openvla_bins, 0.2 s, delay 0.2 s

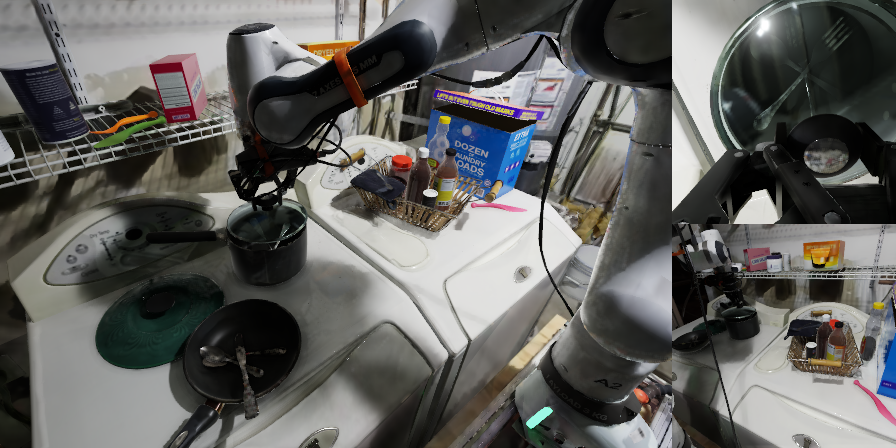R -152 -46 725, -7 72 69, -91 24 -35, 54. Camera 557, 3 -81 -58

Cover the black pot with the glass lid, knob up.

129 128 130 128 129 128 41
